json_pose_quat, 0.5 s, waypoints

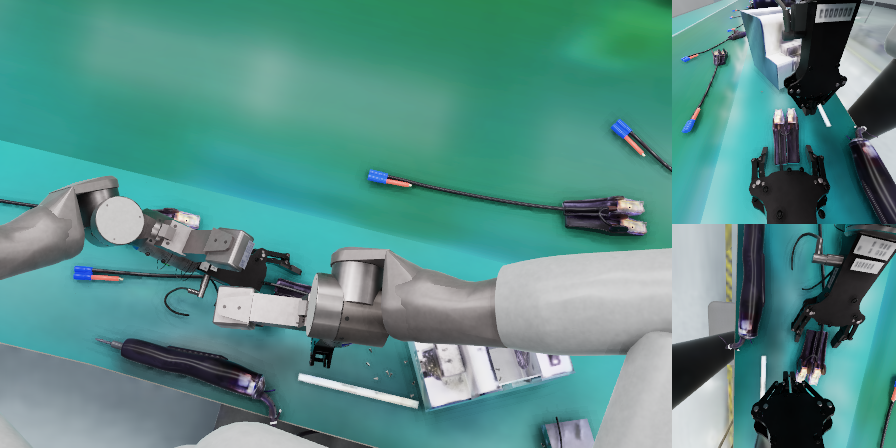R 251 44 49, -1 15 -99, 100 9 0, 3. L 302 111 18, -8 -84 -54, -100 9 1, 69. Camera 108 -16 1061, 29 7 -95, 25 -97 0
{"right": {"position": [0.251, 0.044, 0.049], "rotation": [0.055, -0.673, -0.736, -0.050], "gripper": 0.003}, "left": {"position": [0.302, 0.111, 0.018], "rotation": [0.355, 0.595, -0.646, 0.320], "gripper": 0.069}}

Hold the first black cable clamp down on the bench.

{"right": {"position": [0.289, 0.027, 0.051], "rotation": [0.114, -0.669, -0.727, -0.106], "gripper": 0.000}, "left": {"position": [0.302, 0.111, 0.017], "rotation": [0.352, 0.594, -0.648, 0.322], "gripper": 0.029}}
